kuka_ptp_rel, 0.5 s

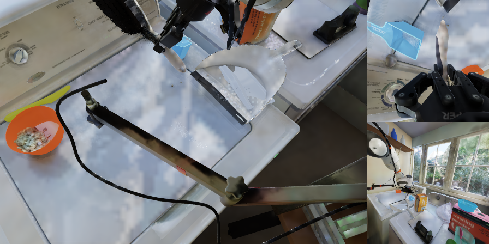R joints 11 26 34 -118 38 166 -60, 497 -488 113, 59 -10 -80, 39 90 17, 23. Camera 566 -62 533, -13 -44 -89, -96 28 0

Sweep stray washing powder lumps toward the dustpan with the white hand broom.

PTP_REL {A1 1.34, A2 -0.38, A3 -1.32, A4 0.13, A5 1.70, A6 -0.33, A7 -1.14}
GRIP(0.0)
